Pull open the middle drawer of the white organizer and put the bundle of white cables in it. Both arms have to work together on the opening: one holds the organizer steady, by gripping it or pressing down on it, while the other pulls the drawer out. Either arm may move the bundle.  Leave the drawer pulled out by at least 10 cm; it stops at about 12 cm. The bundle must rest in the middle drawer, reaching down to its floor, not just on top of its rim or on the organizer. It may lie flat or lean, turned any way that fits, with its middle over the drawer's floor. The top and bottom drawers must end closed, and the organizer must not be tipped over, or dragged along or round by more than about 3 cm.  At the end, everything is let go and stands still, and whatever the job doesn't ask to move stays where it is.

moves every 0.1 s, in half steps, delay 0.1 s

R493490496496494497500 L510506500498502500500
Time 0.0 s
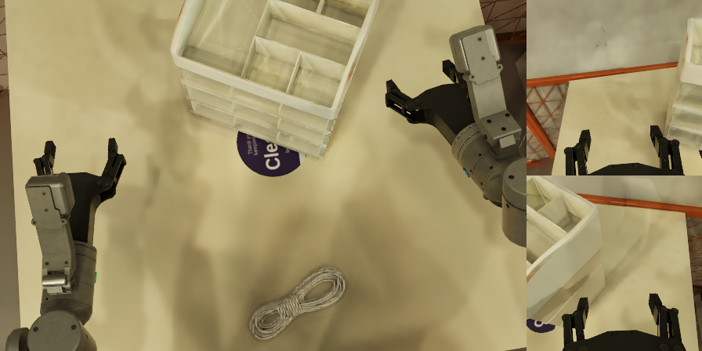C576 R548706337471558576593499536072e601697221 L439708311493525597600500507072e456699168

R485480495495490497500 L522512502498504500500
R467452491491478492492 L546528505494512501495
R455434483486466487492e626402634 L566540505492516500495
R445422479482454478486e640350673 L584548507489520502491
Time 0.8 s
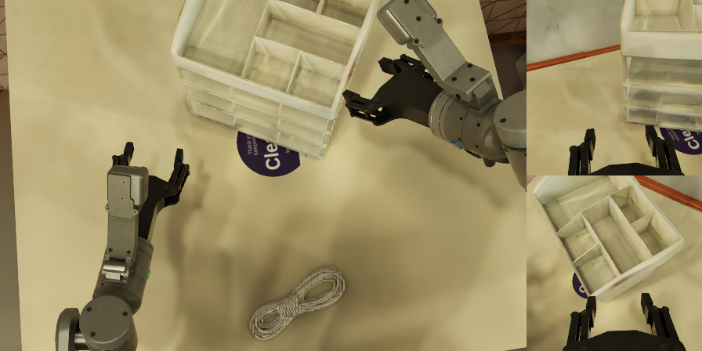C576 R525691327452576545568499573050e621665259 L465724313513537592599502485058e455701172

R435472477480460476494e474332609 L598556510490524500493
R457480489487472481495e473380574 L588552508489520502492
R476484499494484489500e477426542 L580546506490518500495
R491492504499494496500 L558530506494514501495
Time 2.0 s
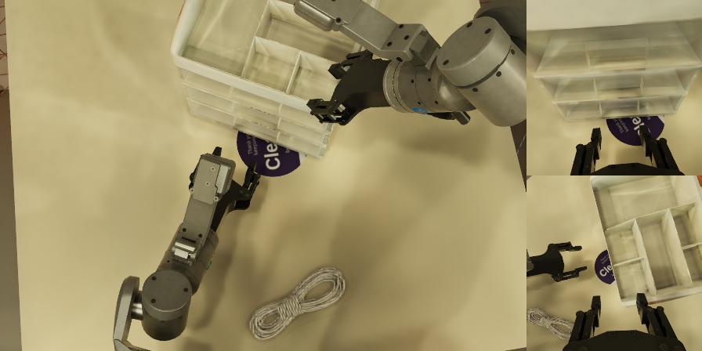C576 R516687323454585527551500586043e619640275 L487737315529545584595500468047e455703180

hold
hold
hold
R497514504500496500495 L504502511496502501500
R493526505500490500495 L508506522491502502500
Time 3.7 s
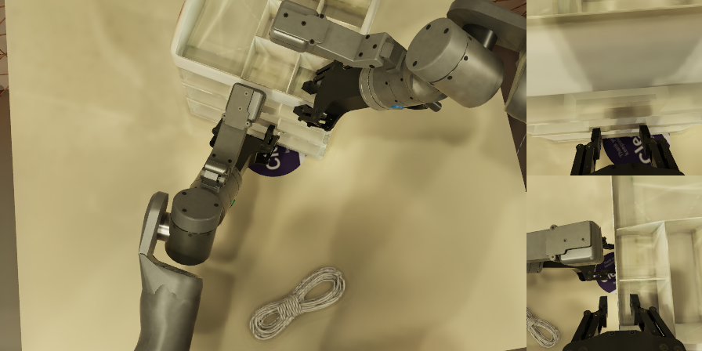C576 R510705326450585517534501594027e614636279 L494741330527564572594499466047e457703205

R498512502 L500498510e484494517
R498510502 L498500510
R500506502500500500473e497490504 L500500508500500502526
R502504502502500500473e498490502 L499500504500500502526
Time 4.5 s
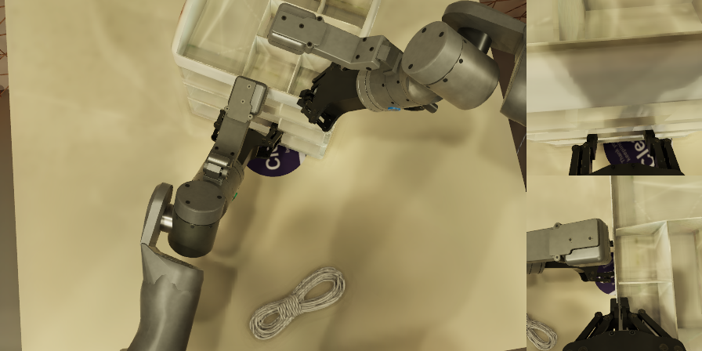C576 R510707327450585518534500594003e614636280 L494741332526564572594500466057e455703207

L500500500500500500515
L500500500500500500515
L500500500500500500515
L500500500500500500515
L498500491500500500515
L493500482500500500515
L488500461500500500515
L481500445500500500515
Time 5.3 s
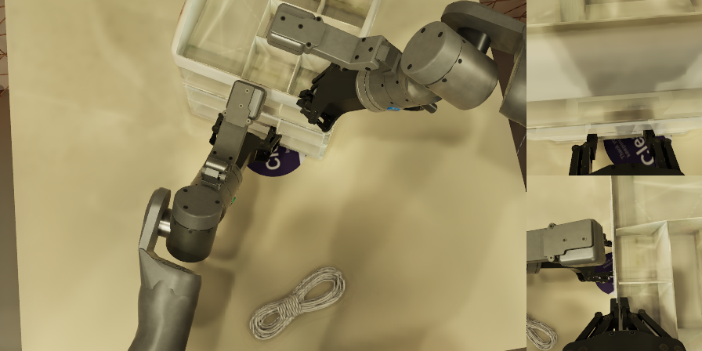C576 R510707327450585518534500594003e614636280 L493741328526564572594500466057e454703203

L475500432500500500515
L472500425498500500515
L473500423498500500515
L474498425500500500515
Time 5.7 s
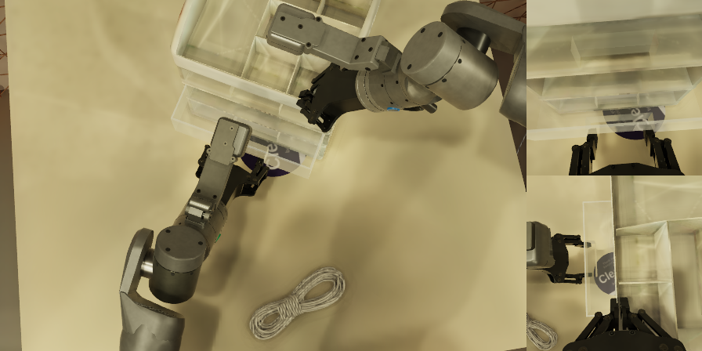C576 R510707327450585518534500594003e613636280 L488741314526565572594500466057e449703191

L478498438500500500515e470486439
L483500452500500500515e473486452
L489498471500500500515
L495498485500500500515
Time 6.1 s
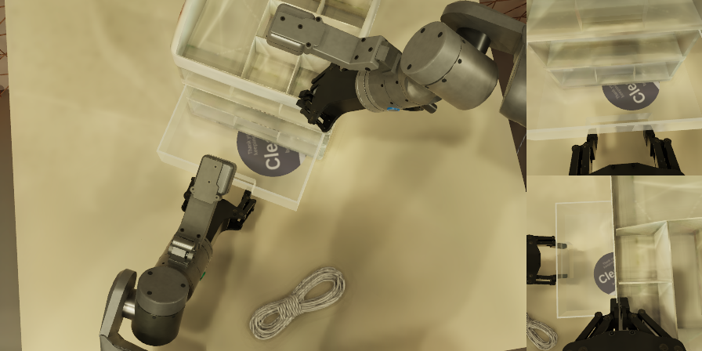C576 R510707327450585518534500594003e613636280 L484741304526564572594500466057e445701182

L497498493500500500496
hold
hold
hold
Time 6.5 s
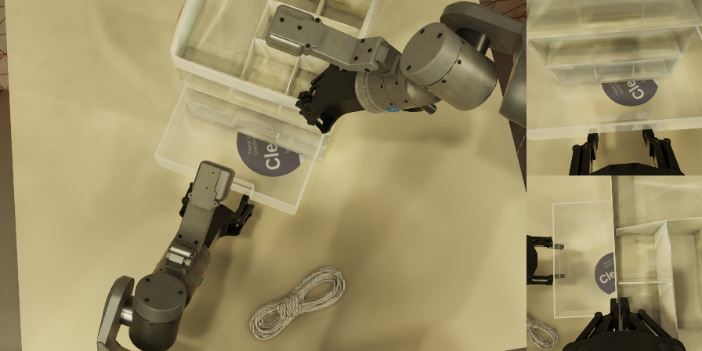C576 R510707326450585517533500594003e613636280 L484740304526565572594500466055e444700180

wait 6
R502500500500500500514
R502500500500500500507 L498500498
R502498500500500500520 L497502485500502500492
R501494496500500500514 L495502473500502500492
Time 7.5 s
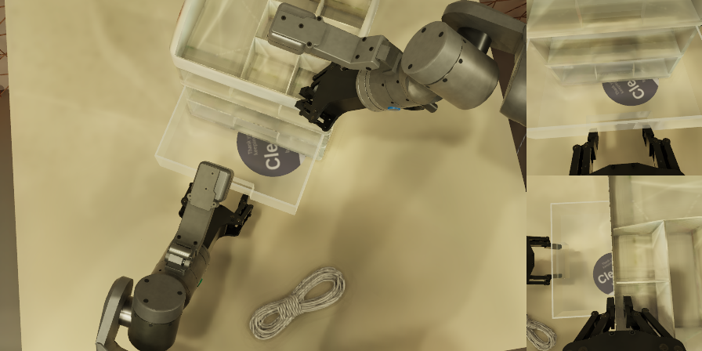C576 R510707327450585518534500594014e614635279 L484740303526564572594500466052e443700179

R512478490500500500520 L506504450495510503494
R524462484500500500511 L517504434491518506500
R538450475501504504507 L537508420488530510500
R549448467502508509500 L552508413485538513500
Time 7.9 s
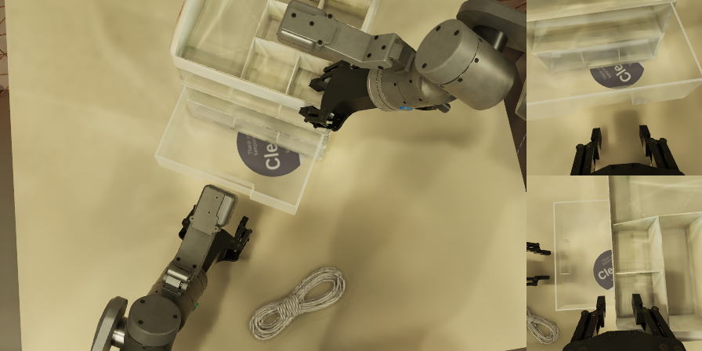C576 R514700325449584519535500594033e620633275 L487741291532569565589501454047e437696175

R564462456506516511500e581486424 L559510408483540515505
R572474449507520516500e587490403 L561506410483542513505
R575488440507520516500 L561508412483542513507
R578494436507522516500 L558510416483542515500
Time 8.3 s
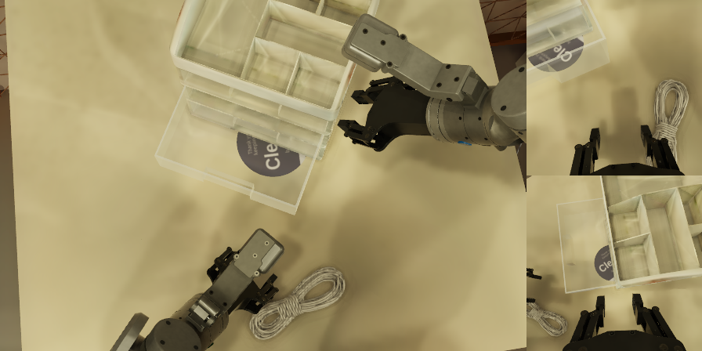C576 R528693317444577532547498588033e634631258 L499744272540580544572502431052e428693178

R565496442505518515500 L550522435485536511505
R555500452502514511500 L538534455490530510500
R531502469501508506500 L519538477494518507500
R512502482 L509532494497508504500
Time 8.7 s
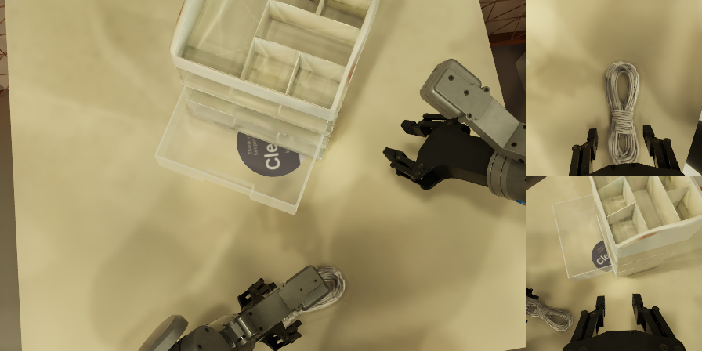C576 R539692309442571541557499582033e643629241 L507749261542586529556500417056e424692186

R502504490 L502518500
R499504494 L502506500
R499502494
R499502494
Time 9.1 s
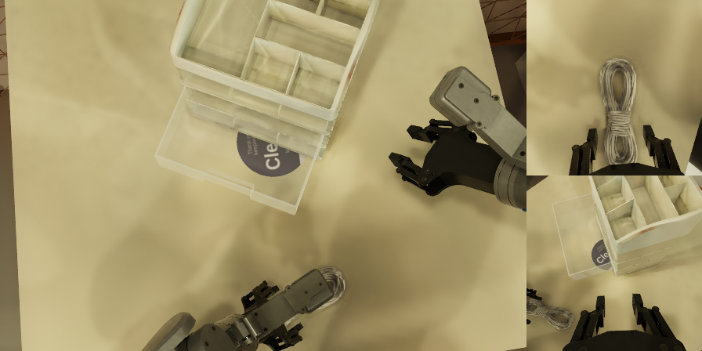C576 R539692308442571541557499582033e644629238 L507751261542586528555500417056e424692187

R499502496
R499502496
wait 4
L504508501
L509514504500502500500
L514526509500504502494
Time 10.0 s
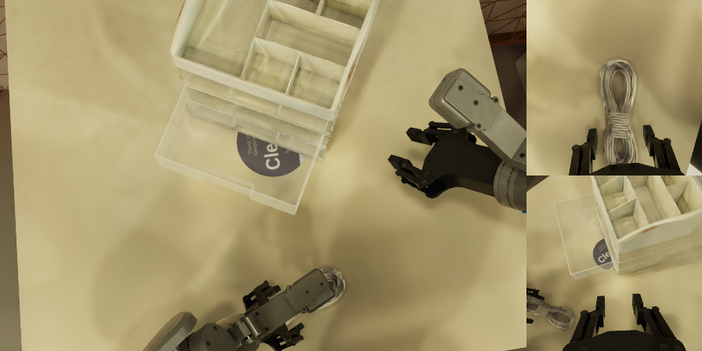C576 R539692307442571540557500582033e644629238 L508753262542586528555500416056e425693188

L518534512500504502494
L516532509498502500493
L513526507
L507518506
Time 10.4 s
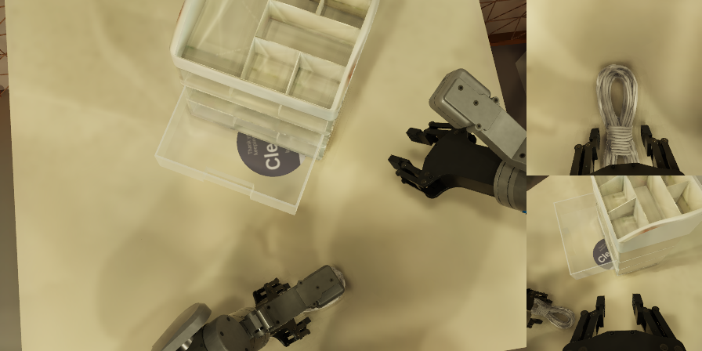C576 R539692307442571540557500582033e644629238 L511759264543587526553499415049e428694190

L505512503
L501504504
L500502502
hold
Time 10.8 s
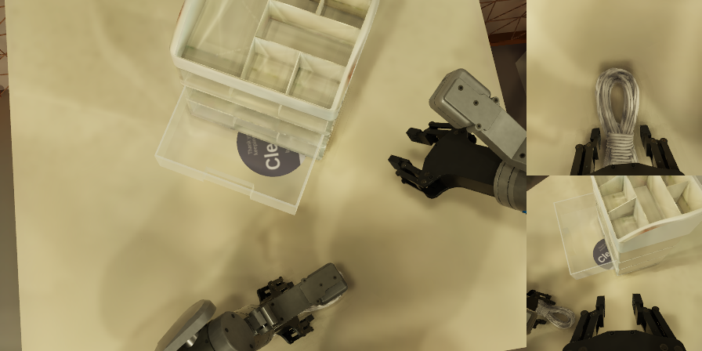C576 R539692307442571540557500582033e644629238 L512760264543586526553499415049e429695191

hold
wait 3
L498502500500500500467
L498502500500500500467
L498502498500500500477
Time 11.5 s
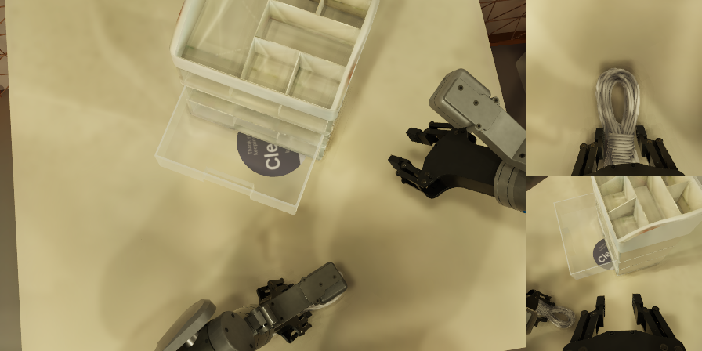C576 R539692307442571540557500582033e644629238 L512760265543586527553500415034e429695191

L498500498500500500482
L500500498500500500482
L500500498500500500482
L500492498500504500490
L500482498500506500490
L498460508500518500490
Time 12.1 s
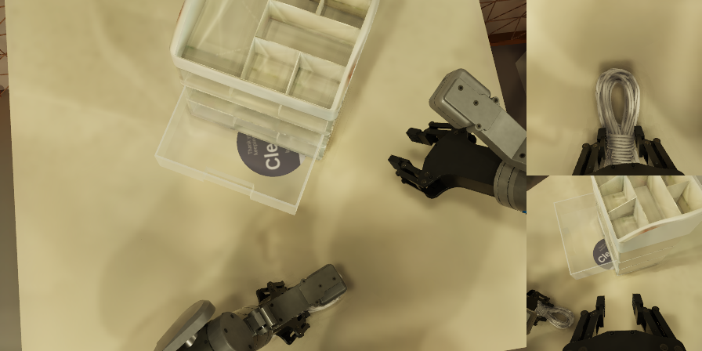C576 R539692307442571540557500582033e644629238 L511759263542587525552499414034e427693194

L498438518502528498490
L488422540506540499490
L486416550504550499490
L476414569506552501490
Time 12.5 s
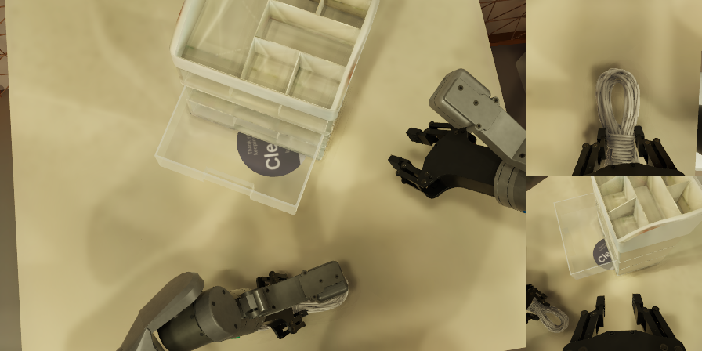C576 R539692307442571540557500582033e644629238 L511747266549586511526497404034e420686207

L472416576506552501490
L470420576506552501490
L473422574506552501490
L472434580506546501490
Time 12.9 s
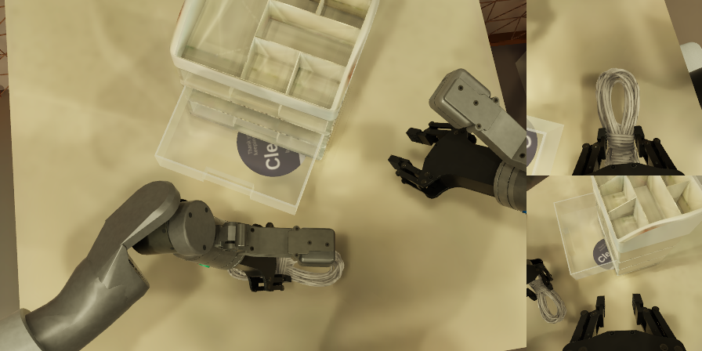C576 R539692307442571540557500582033e644629238 L505732278550586492488498401034e416672227

L473444584504540501490e515424585
L467466591504528501490e519430575
L459480602505518503490
L459492604502508502490
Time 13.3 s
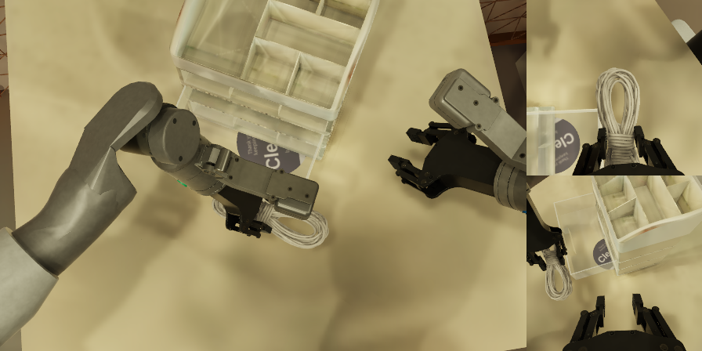C576 R539692307442571540557500582033e644629238 L498725295547586483466499406034e420660242

L464494607
L462496598
L466496587
L476496560
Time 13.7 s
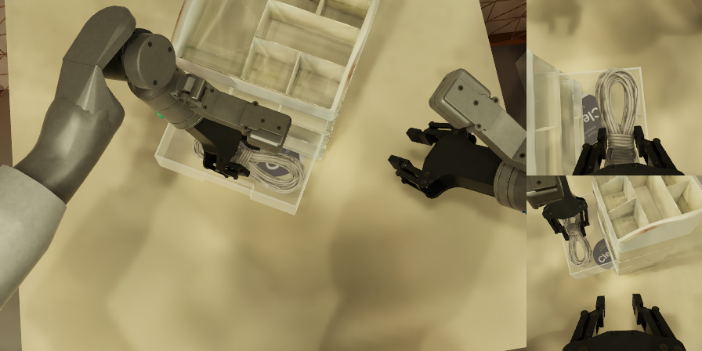C576 R539692307442571540557500582033e644629238 L492724313548586482466499406033e428652252

L483496542
L494498519
L500496508
L504496501
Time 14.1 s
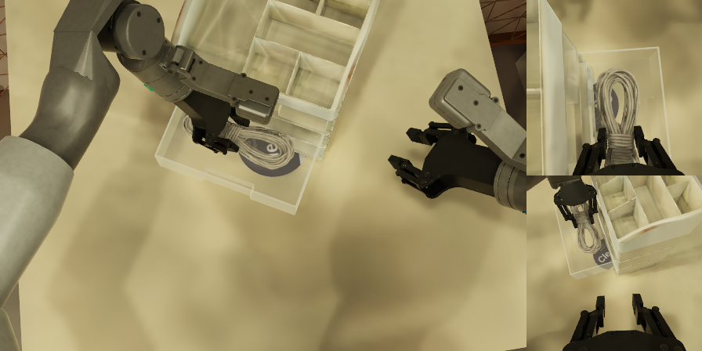C576 R539692307442571540557500582033e644629238 L489725318546587482466499406033e432648256

L504496501
L504496501
L504496503
L504496503
L504498501
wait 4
L500508498
L500518498
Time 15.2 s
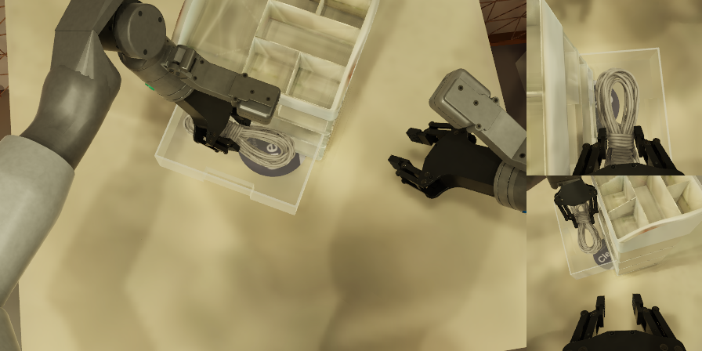C576 R539692307442571540557500582033e644629238 L490724319547587483466500406033e433649256

L501538494
L500554492e508506502
L500556492e511504504
L491554496
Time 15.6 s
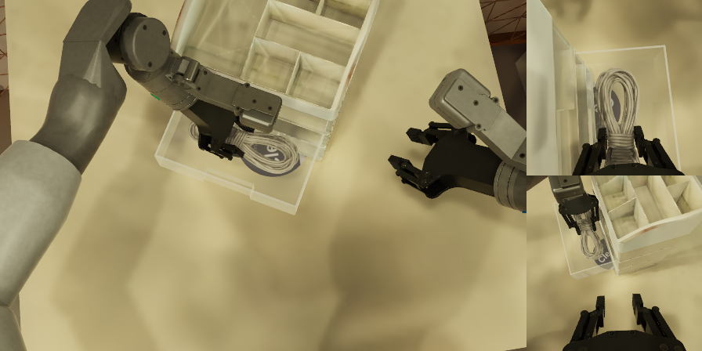C576 R539692307442571540557500582033e644629238 L490733318547586483465500406033e434650256

L496540499
L496534497
L498522498
L498516498
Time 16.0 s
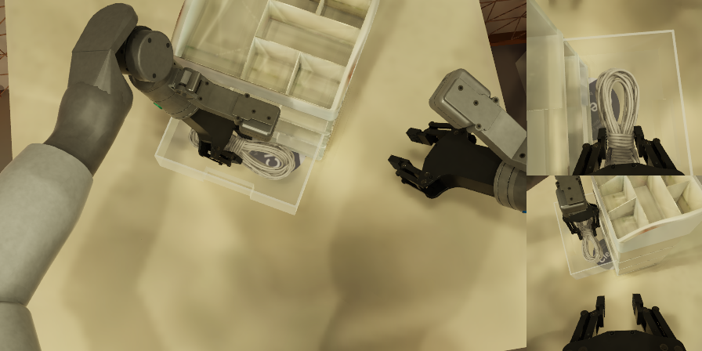C576 R539692307442571540557500582033e644629238 L490739318547587483465500406033e437652257

L498508498e501488504
L498504500e499486504
L492502500
hold
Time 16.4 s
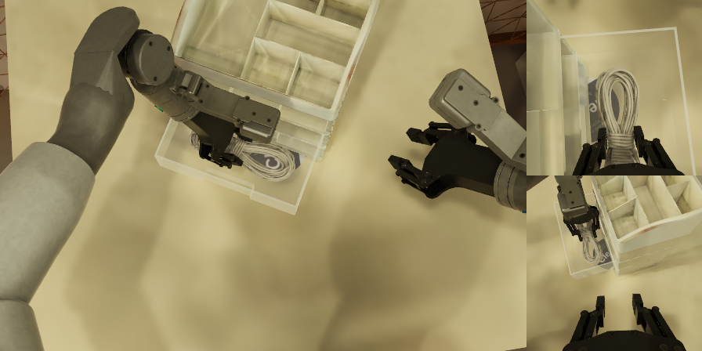C576 R539692307442571540557500582033e644629238 L490740318547587483466500406033e437651258

hold
hold
hold
hold
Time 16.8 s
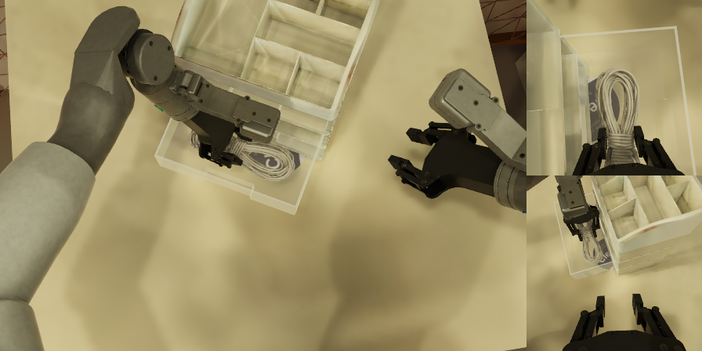C576 R539692307442571540557500582033e644629238 L490740318547587483465500406033e437651258

hold
hold
L500500500500498498514
L500500500500498498509
L500500502500500500506
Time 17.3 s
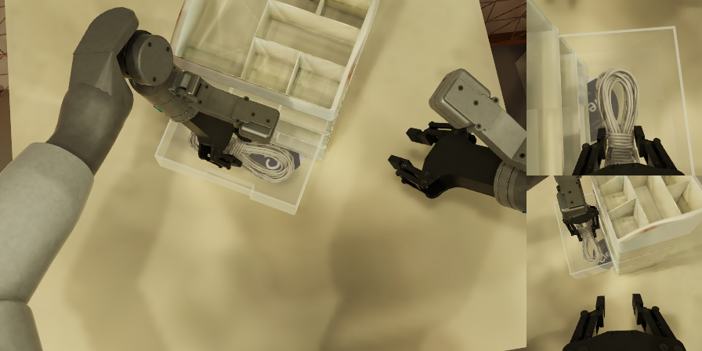C576 R539692307442571540557500582033e644629238 L490740318547586483466500406041e437651257

hold
hold
hold
L500492500
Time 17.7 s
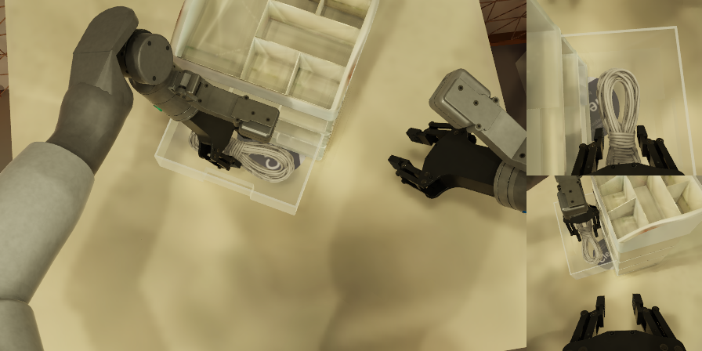C576 R539692307442571540557500582033e644629238 L490740318547586483466500406041e437651257

L500482500
L498456500
L498438502
L489422502
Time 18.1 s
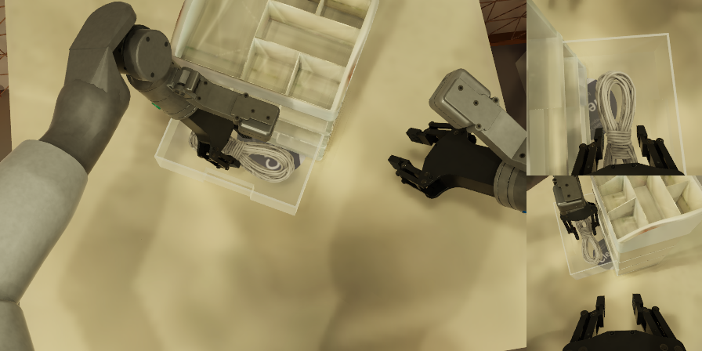C576 R539692307442571540557500582033e644629238 L490733317547587482466499406041e434647257

L482418498e465438493
L468422496e460436488
L452430494
L460450494
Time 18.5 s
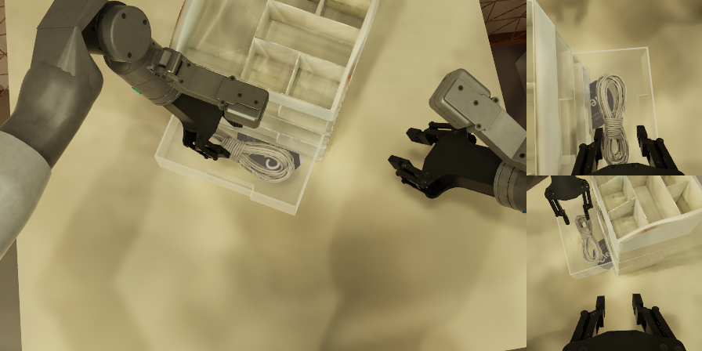C576 R539692307442571540557500582033e644629238 L484718315547586482466499406041e428638255

L476464497
L492482498e493474496
L498492502e498480500
hold
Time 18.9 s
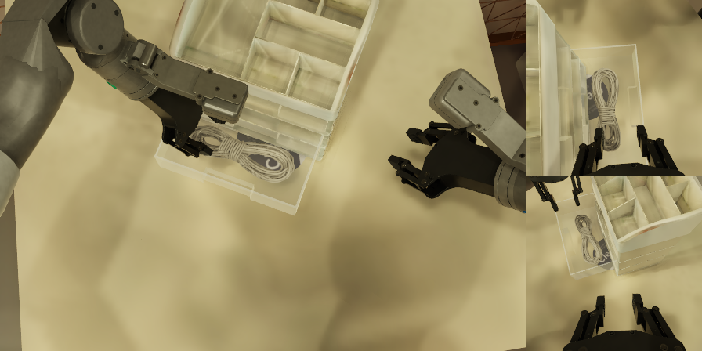C576 R539692307442571540557500582033e644629238 L481714315547586482466499406041e424633253

hold
hold
hold
hold
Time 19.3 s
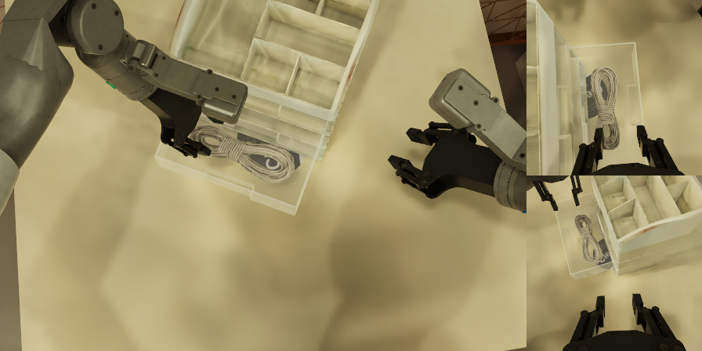C576 R539692307442571540557500582033e644629238 L481714315547586482466499406041e424633253

hold
hold
hold
hold
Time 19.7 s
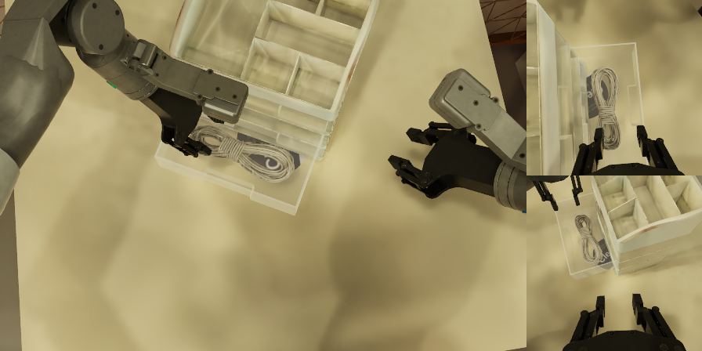C576 R539692307442571540557500582033e644629238 L481714315547586482466500406041e424633253

hold
hold
hold
hold
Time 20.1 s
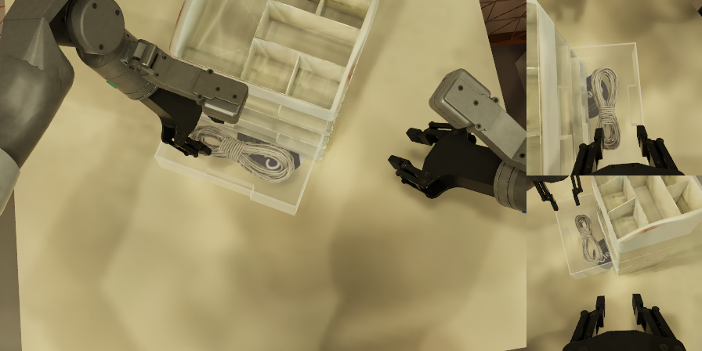C576 R539692307442571540557500582033e644629238 L481714315547586482466500406041e424633253

done
